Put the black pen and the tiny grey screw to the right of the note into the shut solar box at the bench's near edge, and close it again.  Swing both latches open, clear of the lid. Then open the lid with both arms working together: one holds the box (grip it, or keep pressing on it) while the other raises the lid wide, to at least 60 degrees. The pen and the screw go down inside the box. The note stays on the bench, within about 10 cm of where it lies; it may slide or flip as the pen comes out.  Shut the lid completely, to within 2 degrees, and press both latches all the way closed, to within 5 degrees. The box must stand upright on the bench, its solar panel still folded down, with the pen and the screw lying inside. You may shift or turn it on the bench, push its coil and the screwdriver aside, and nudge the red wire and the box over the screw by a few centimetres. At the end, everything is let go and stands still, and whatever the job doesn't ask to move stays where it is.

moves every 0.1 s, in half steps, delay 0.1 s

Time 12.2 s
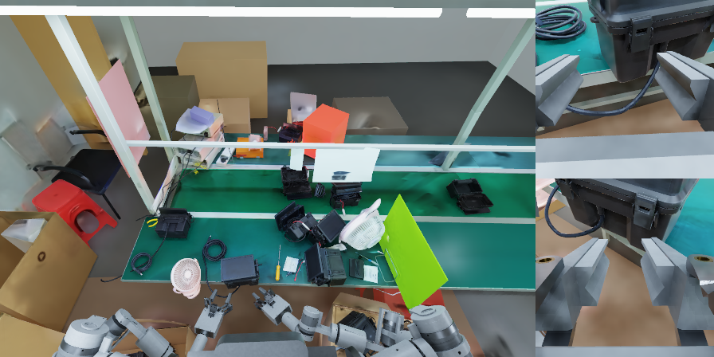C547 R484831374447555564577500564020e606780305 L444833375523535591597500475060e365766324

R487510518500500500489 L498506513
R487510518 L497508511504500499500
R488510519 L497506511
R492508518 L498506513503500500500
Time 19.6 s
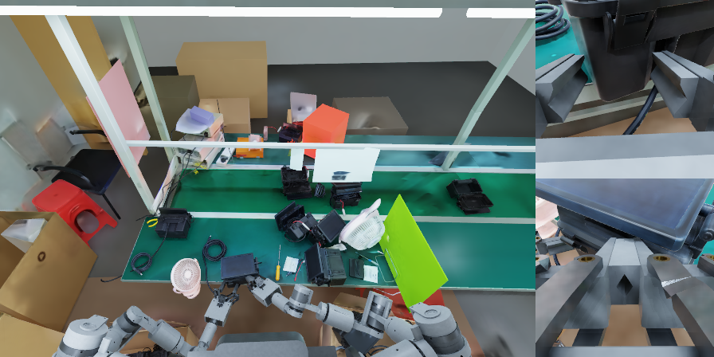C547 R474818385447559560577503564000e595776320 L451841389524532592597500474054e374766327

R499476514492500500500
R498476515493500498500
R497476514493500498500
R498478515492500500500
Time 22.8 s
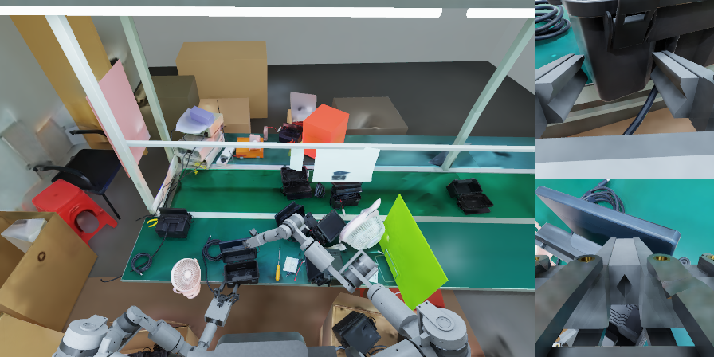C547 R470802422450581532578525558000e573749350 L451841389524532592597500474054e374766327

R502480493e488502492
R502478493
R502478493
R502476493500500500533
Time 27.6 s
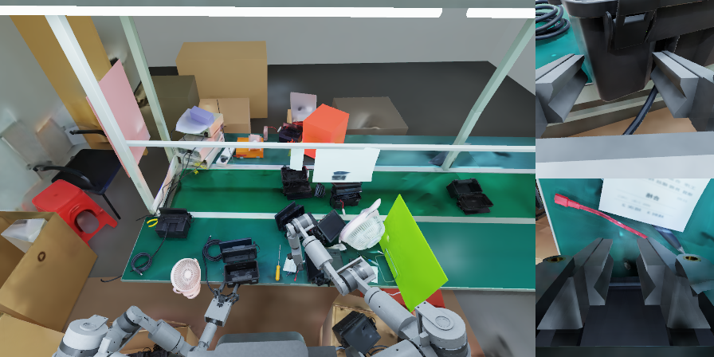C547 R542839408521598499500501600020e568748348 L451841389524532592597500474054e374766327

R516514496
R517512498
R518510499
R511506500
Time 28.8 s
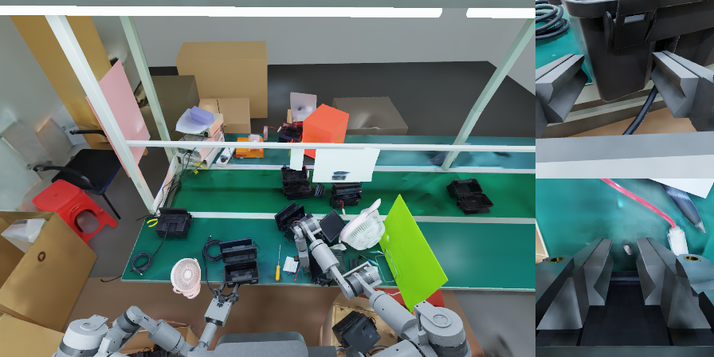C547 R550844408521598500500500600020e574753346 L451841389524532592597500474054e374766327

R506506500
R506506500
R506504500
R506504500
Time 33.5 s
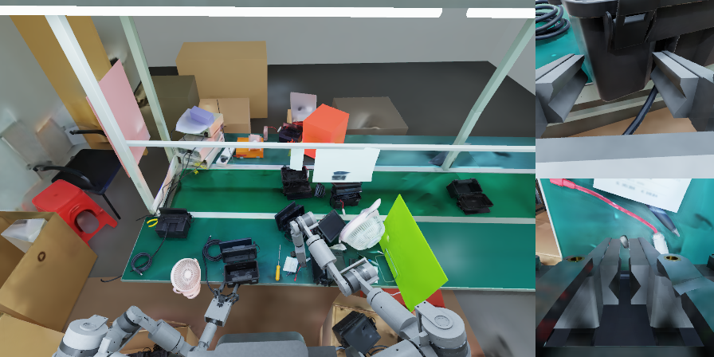C547 R545834409521598500500500600006e570750348 L451841389524532592597500474054e374766327

R489476500
R489474500
R490476501
R494486503
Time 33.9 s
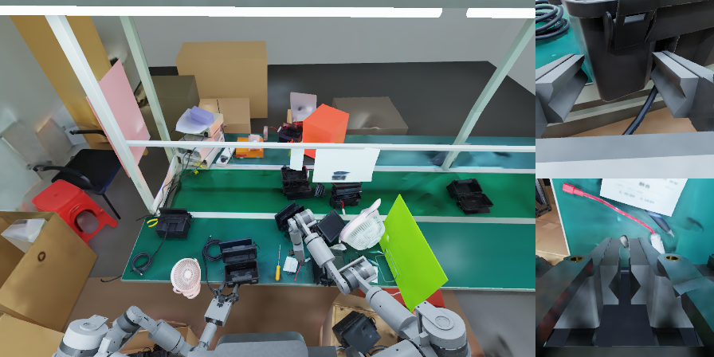C547 R543829409521598500500500600006e569748349 L451841389524532592597500474054e374766327

R499496501
hold
hold
R494500500503504503500e502504496
R479502501505510506500e502508493
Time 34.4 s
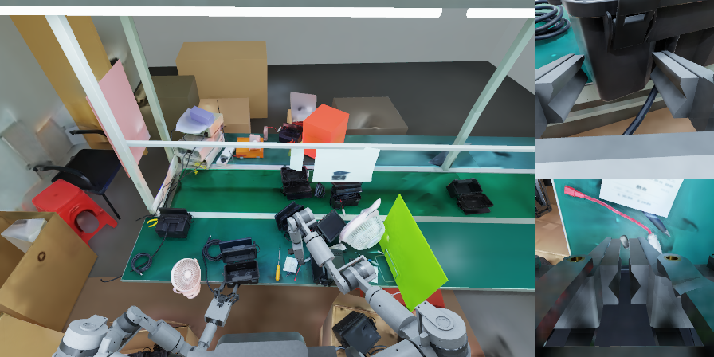C547 R542828410521598501500499600006e568748349 L451841389524532592597500474054e374766327

R460504498508518512500e502512490
R443502498512526519500e505520485
R431502496513530523500e506524480
R421498491512534525500e505524479
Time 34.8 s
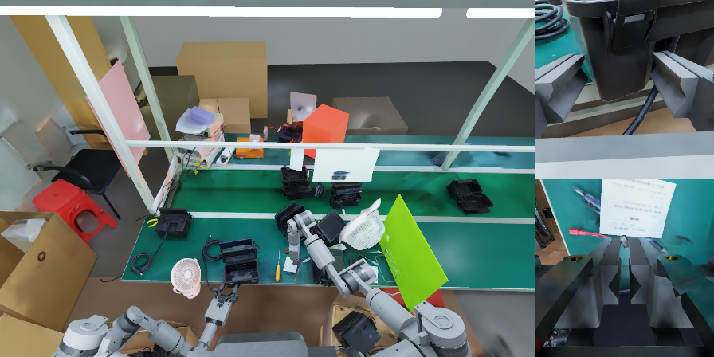C547 R533828410511599505518493598006e569751346 L451841389524532592597500474054e374766327

R416494485510536529500e505524476
R413488482509534530500e508526473
R417486475505532528500e505524476
R423484473502530528500e505522476
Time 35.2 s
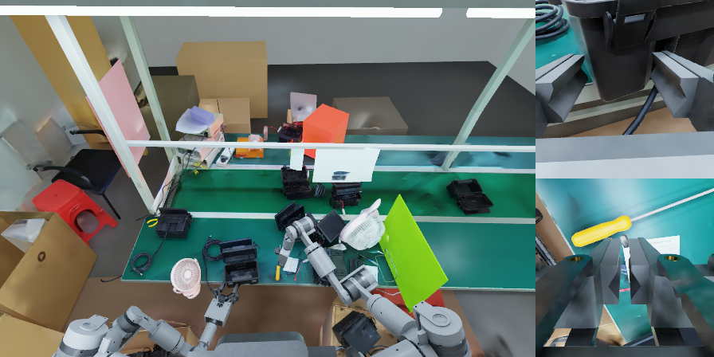C547 R514826407492599512546493588006e570756341 L451841389524532592597500474054e374766327

R436482475499524525500e506518480
R453486478498518518500e503512486
R472492488498510510500e500506492
R490496495e500502497
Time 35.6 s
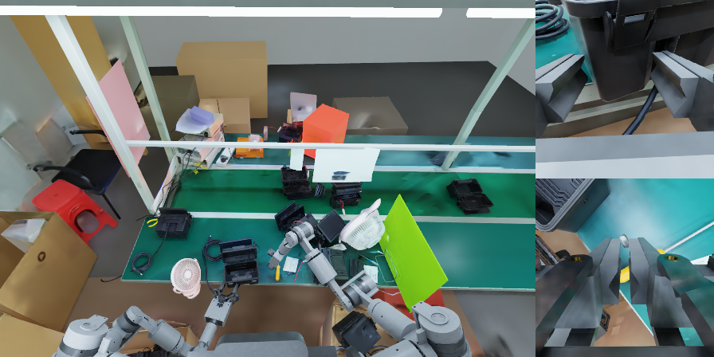C547 R502823402478597515561502579006e571759337 L451841389524532592597500474054e374766327

hold
hold
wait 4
R496502501501502501500e501502499
R484502501500510506500e503504497
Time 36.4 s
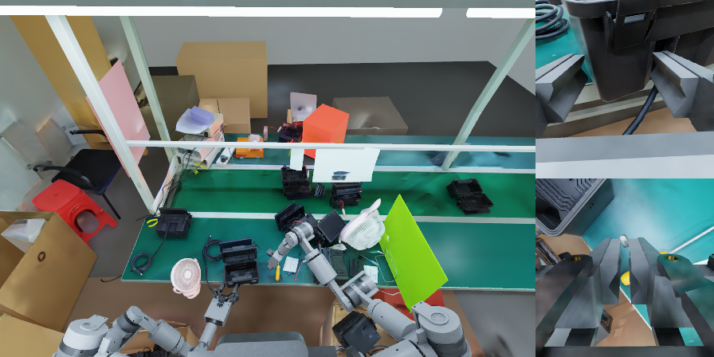C547 R501823402477596515562502579006e571759337 L451841389524532592597500474054e374766327

R470502500500518511500e506504497
R457500501499524517500e510506499
R448500499496528520500e511506500
R442502496492532524500e511506500
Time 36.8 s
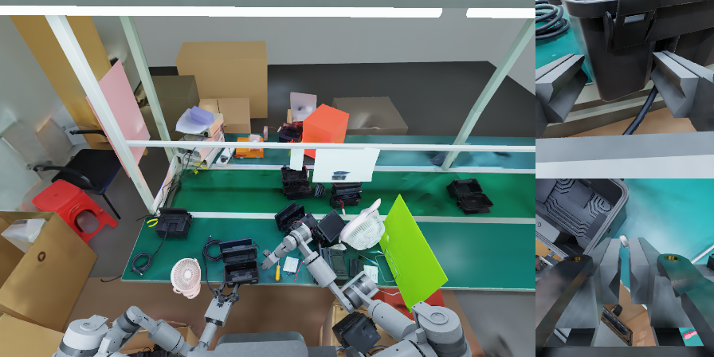C547 R492822401470594518573510568006e572761336 L451841389524532592597500474054e374766327

R439500493492534527500e514508498
R440498490489532526500e514508498
R444498486488530525500e513506499
R450496487486530524500e513506499
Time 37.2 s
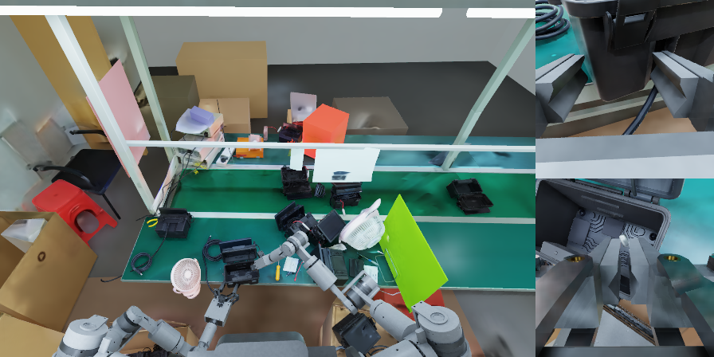C547 R479822400457588521584531546006e575762336 L451841389524532592597500474054e374766327

R460498486486524521500e511506498
R471498489489518515500e509506498
R485500492494510508500e506502500
R494500497e503502500
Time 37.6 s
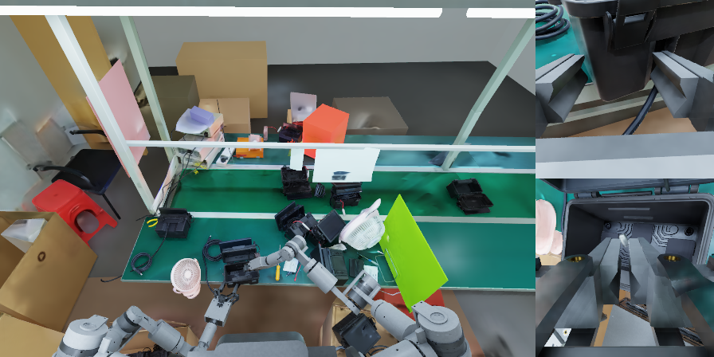C547 R471822397449583521585545528006e577763336 L451841389524532592597500474054e374766327

hold
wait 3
R494510503
R488520505
R487520504
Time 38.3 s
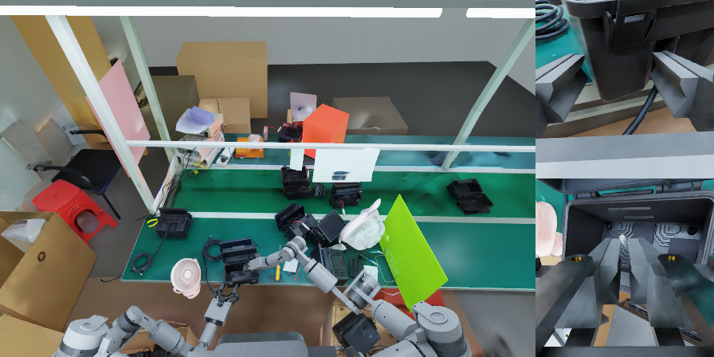C547 R471823398448583521585546527006e577763336 L451841389524532592597500474054e374766327

R486520505
R486522505
R486522505
R488520505
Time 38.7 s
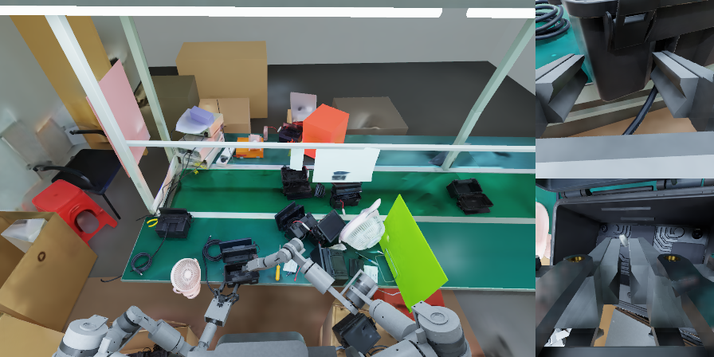C547 R468828399449583521585546527006e574762336 L451841389524532592597500474054e374766327

R488520505
R486520505
R487518504
R487520504e493490510
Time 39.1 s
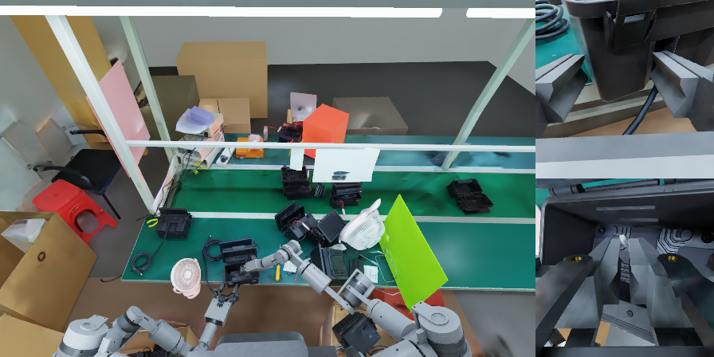C547 R466833400449583521585546527006e571761336 L451841389524532592597500474054e374766327

R486522505e490488509
R486522508
R488518505
R489514502
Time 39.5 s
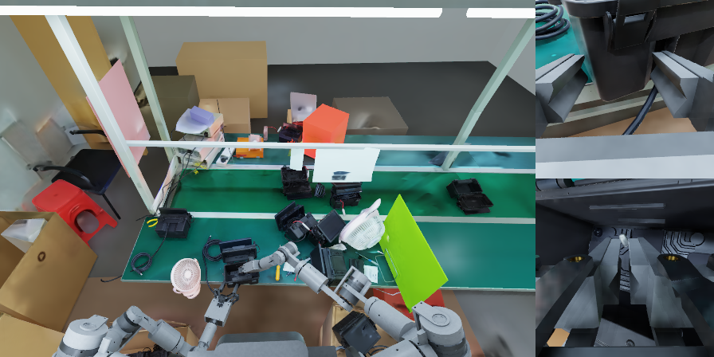C547 R463838401449583521585546527006e568759337 L451841389524532592597500474054e374766327

R490512504
R490512504
R491512502
R496506501
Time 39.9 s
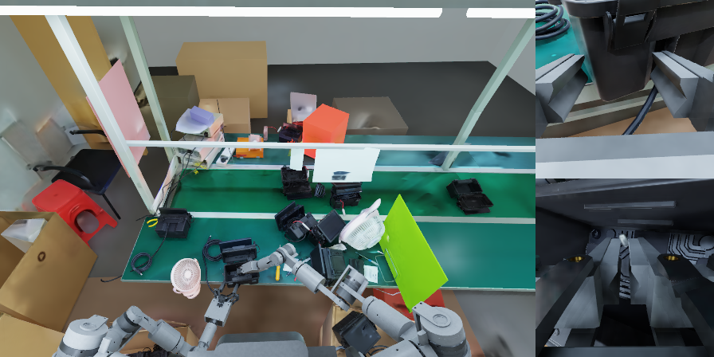C547 R461841402449583521585546527006e566757337 L451841389524532592597500474054e374766327

hold
R500500500500500500514
R500500500500500500510
R500500500500500500507
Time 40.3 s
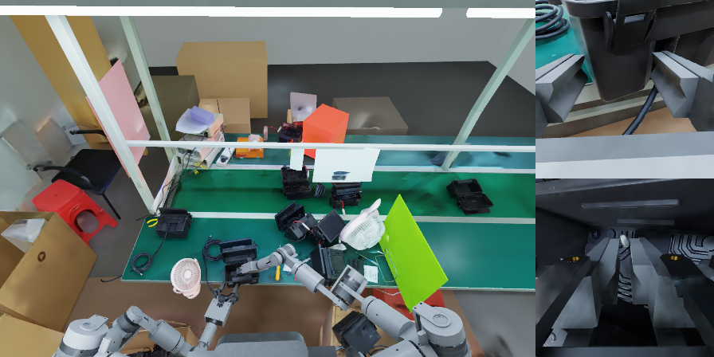C547 R461841402449583521585546527011e565757337 L451841389524532592597500474054e374766327

hold
hold
hold
R506490497
R512480495
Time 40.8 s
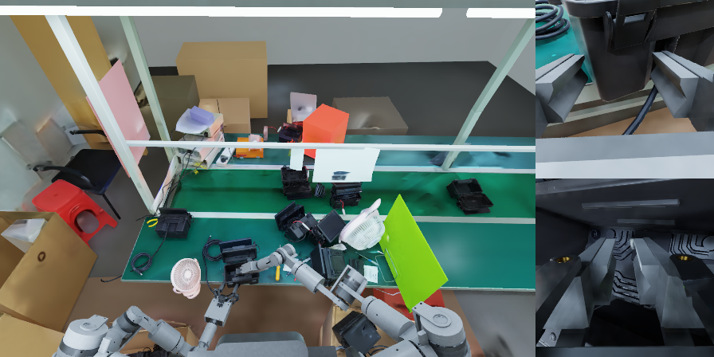C547 R460841402448583521585546527015e565757337 L451841389524532592597500474054e374766327

R514480498
R514482495
R514480495
R514480495
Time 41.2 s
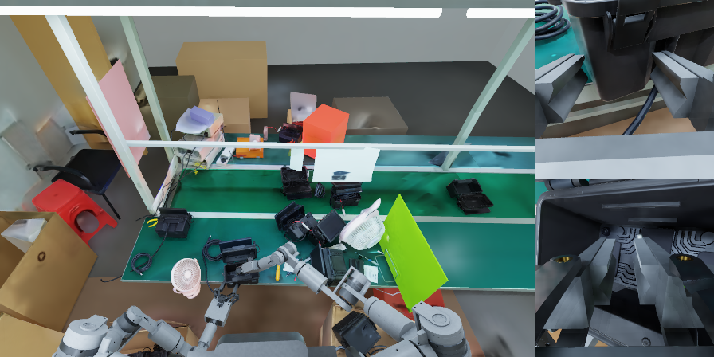C547 R462836400448583521584547527015e569759337 L451841389524532592597500474054e374766327

R514478495
R514482495
R514482495500500500510
R516478494500500500510
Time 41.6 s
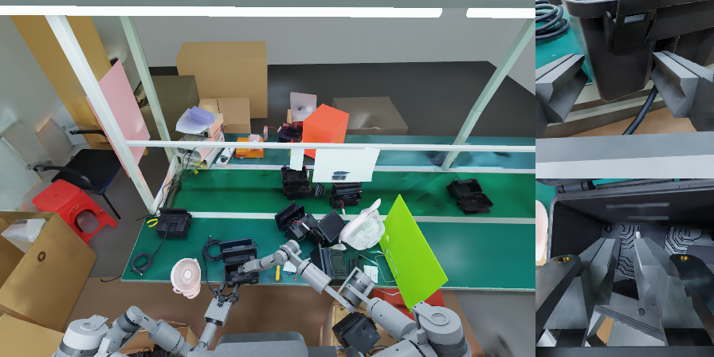C547 R465831399448583521584547527016e573761337 L451841389524532592597500474054e374766327

R514480495500500500508e522502509
R514482495e521500511
R516480494
R514478495
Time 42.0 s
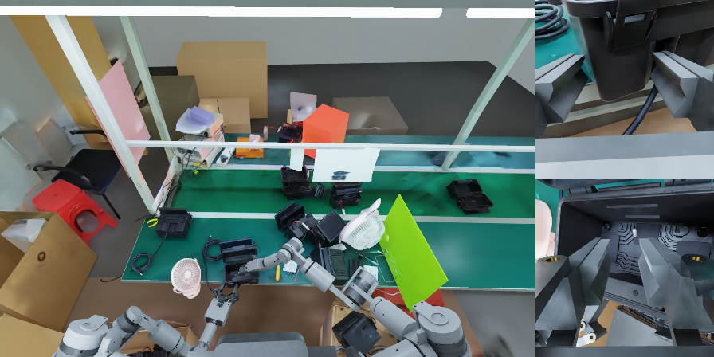C547 R468827398448583521584546527023e577761338 L451841389524532592597500474054e374766327

R514482495
R514482495
R514480495
R513480496
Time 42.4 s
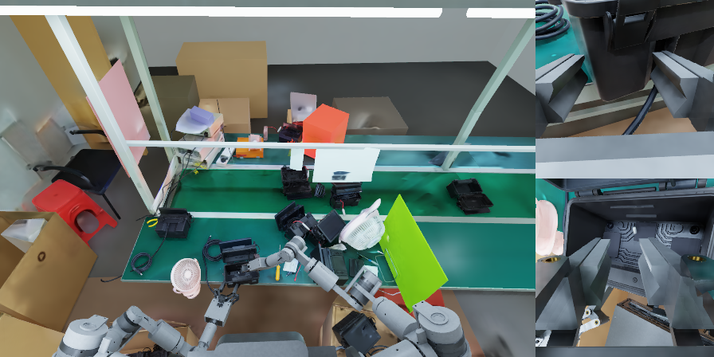C547 R471822397448583521584546528023e580762339 L451841389524532592597500474054e374766327

R507490499
hold
hold
hold
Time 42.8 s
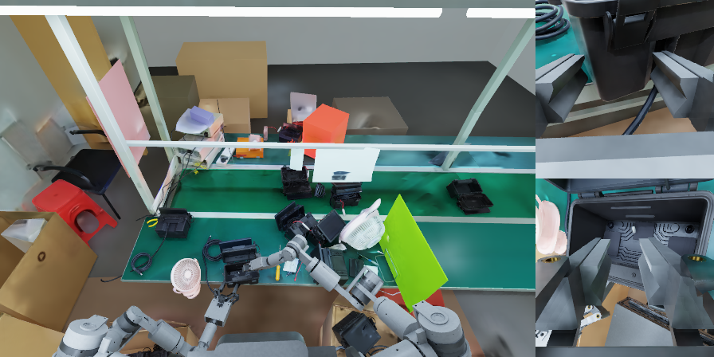C547 R472820397448583521584546527023e581762339 L451841389524532592597500474054e374766327

R501500501e500500500
R504502502501498499500e500500500
R507502505504494496500e497500500
R509502510506492495500e497498500
R514502515507490493500e497498503
R516504518509486492500e499498501
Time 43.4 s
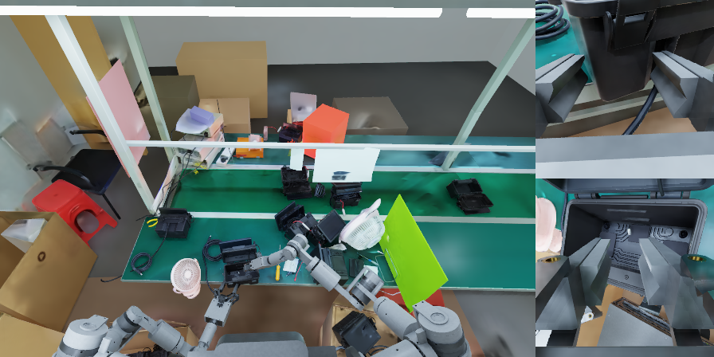C547 R474820398449583522584543533023e581762339 L451841389524532592597500474054e374766327

R518504519510484491500e496498501
R522504518512482489500e497498500
R525504521512480489500e499498501
R527506521513478488500e497496503
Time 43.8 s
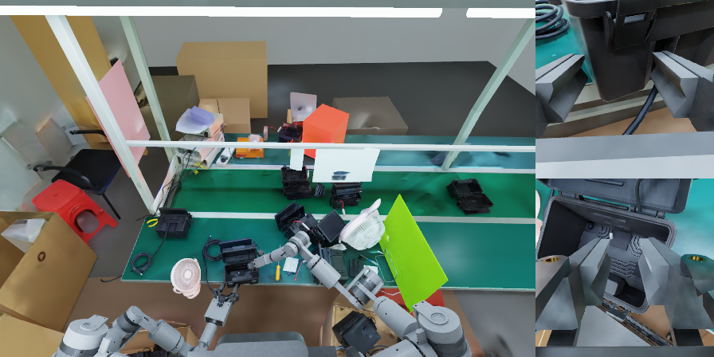C547 R479821402453585522582533548023e580761340 L451841389524532592597500474054e374766327

R530508521512476486500e496496501
R532508523512474486500e493494504
R532508520513472485500e494494503
R535508520512472484500e493494504
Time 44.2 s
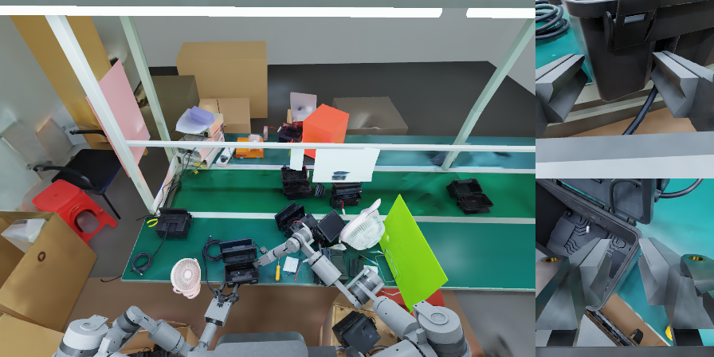C547 R486823407458588522573518566023e579761340 L451841389524532592597500474054e374766327

R537508520511470482500e493494504
R538510517509468483500e493494504
R538510514511466485500e494496503
R539510510509464483500e496496501
